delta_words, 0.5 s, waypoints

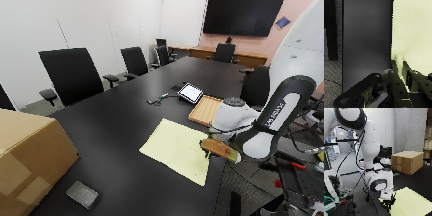R 260 560 365, -1 100 1, -90 -1 44, 8. Camera 574, 1 57 82, 100 -2 0

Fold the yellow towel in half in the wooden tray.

R left 12 up 64 away 7 tipnear 1 tipright 1 close 8
